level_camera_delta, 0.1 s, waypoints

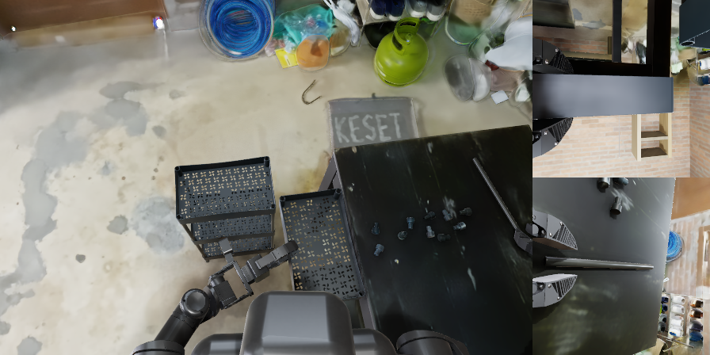R 706 1130 324, -30 58 76, 94 4 34, 33. L 66 1176 290, 87 0 50, 0 -100 0, 49. Camera 1885, -1 92 40, 100 1 0

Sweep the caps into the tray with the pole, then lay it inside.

R499501500500499500501 L499500500500500500458
